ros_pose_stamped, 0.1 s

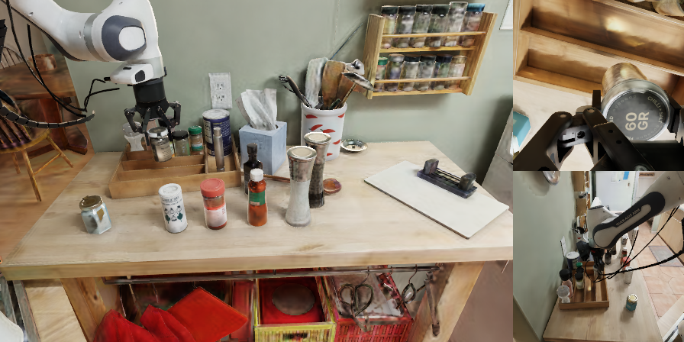R 478 215 147, -1 -2 -100, 95 -32 0, 56. Camera 165 -562 510, 56 66 -51, 75 -66 -3
pose: {position: {x: 0.4779, y: 0.2154, z: 0.1470}, orientation: {x: 0.812, y: 0.584, z: -0.009, w: 0.005}}
gripper: {position: 0.0559}

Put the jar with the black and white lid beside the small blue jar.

pose: {position: {x: 0.4059, y: 0.1593, z: 0.1386}, orientation: {x: 0.734, y: 0.679, z: 0.000, w: 0.000}}
gripper: {position: 0.0157}
